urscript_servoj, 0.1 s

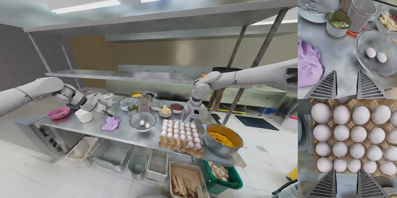R joints 69 -51 -134 -90 -18 37 51, 585 -297 148, 23 -5 -97, 23 97 1, 46. L joints -9 79 49 -94 -93 68 -13, 589 313 199, 42 -44 -79, -33 -89 31, 45. Base. Camera 45 24 631, 89 0 -46, 0 -100 0
servoj([1.1981, -0.8988, -2.3415, -1.5776, -0.3079, 0.6391, 0.8886]) # right
rq_move(157) # right
servoj([-0.1513, 1.3833, 0.8626, -1.6414, -1.6199, 1.1899, -0.2196]) # left
rq_move(160) # left
set_base([0.000, 0.000, 0.0000])

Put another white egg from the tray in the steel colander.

servoj([1.1938, -0.9332, -2.3642, -1.4910, -0.3122, 0.7116, 0.8727]) # right
rq_move(158) # right
rq_move(159) # left
